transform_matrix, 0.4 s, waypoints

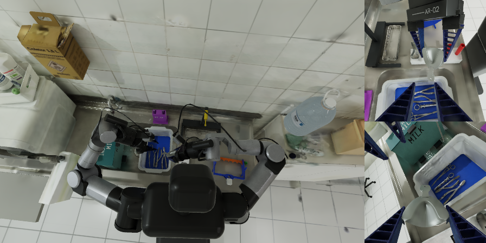R 256 68 311, 4 74 -67, 75 -47 -47, 67. L 285 148 370, -9 -73 -68, -99 11 1, 33. Camera 53 12 1326, 37 0 -93, 2 -100 1
right matrix: 0.661 0.749 0.044 0.256 0.485 -0.471 0.737 0.068 0.573 -0.466 -0.674 0.311; gripper: 0.067
left matrix: -0.071 -0.994 -0.089 0.285 -0.672 0.113 -0.732 0.148 0.737 0.008 -0.676 0.370; gripper: 0.033

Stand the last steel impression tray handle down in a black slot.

right matrix: 0.892 0.452 -0.023 0.237 0.396 -0.754 0.524 0.057 0.220 -0.476 -0.852 0.281; gripper: 0.025
left matrix: -0.070 -0.993 -0.091 0.285 -0.671 0.115 -0.733 0.148 0.738 0.010 -0.674 0.370; gripper: 0.034
